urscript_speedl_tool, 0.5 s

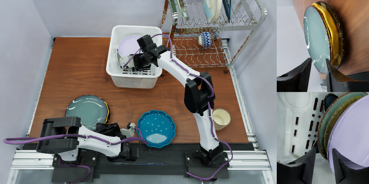R 12 848 630, -49 81 33, -20 -47 86, 34. L -170 880 292, -26 46 85, 28 88 -39, 28. Camera 971, 1 88 48, 100 -1 0

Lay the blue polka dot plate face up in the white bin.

speedl(in_tool([0.055, -0.027, -0.144, 0.00, -0.07, 0.05]), a=5) # right
rq_move(157) # right
speedl(in_tool([-0.054, 0.000, -0.017, -0.09, 0.06, 0.22]), a=5) # left
rq_move(177) # left
